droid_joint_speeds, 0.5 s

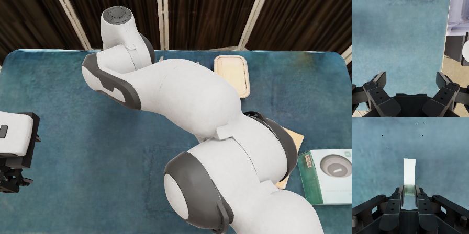R joints 16 54 17 -73 -7 130 78, 666 138 76, 1 17 -99, -100 5 0, 17. L joints 1 -40 1 -153 0 112 45, 330 261 313, -1 -1 -100, -100 -2 1, 85. Camera 210 -56 855, 38 0 -93, 0 -100 0

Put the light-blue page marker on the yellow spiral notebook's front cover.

[-0.03, -0.08, 0.01, -0.06, 0.01, -0.02, -0.01, 1.00, 0.00, 0.00, 0.00, 0.00, 0.00, 0.00, 0.00, 0.00]
